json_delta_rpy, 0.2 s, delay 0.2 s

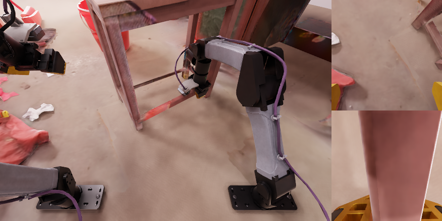R 424 -145 62, 0 0 -100, 84 54 0, 21. L 271 357 309, 46 1 -89, 2 -100 0, 93. Camera -87 0 563, 63 0 -77, 0 -100 0

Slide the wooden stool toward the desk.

{"right": {"position": {"x": 3.7, "y": 1.9, "z": 16.1}, "rotation": {"roll": 0.4, "pitch": -1.2, "yaw": 0.0}, "grip": 0.00}}
